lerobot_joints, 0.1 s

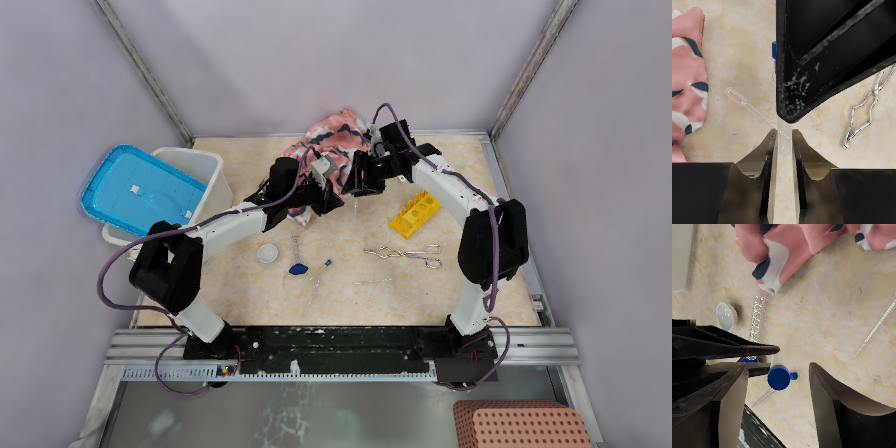R joints 23 106 89 -35 -32 25, 381 -45 169, 28 69 -67, 25 -72 -65, 44. L joints -31 97 61 10 31 3, 362 -10 151, 39 -84 -38, -85 -49 19, 10. Camera -107 -23 859, 48 3 -87, 0 -100 -3
{"right_j1.pos": 22.7, "right_j2.pos": 106.2, "right_j3.pos": 89.3, "right_j4.pos": -35.2, "right_j5.pos": -32.0, "right_j6.pos": 24.5, "right_grip.pos": 49, "left_j1.pos": -31.0, "left_j2.pos": 97.5, "left_j3.pos": 61.1, "left_j4.pos": 10.4, "left_j5.pos": 30.9, "left_j6.pos": 2.7, "left_grip.pos": 11}

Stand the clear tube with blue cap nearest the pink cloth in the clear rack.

{"right_j1.pos": 22.7, "right_j2.pos": 106.2, "right_j3.pos": 89.0, "right_j4.pos": -33.1, "right_j5.pos": -32.9, "right_j6.pos": 25.3, "right_grip.pos": 50, "left_j1.pos": -31.0, "left_j2.pos": 97.8, "left_j3.pos": 61.4, "left_j4.pos": 10.0, "left_j5.pos": 30.8, "left_j6.pos": 3.0, "left_grip.pos": 0}
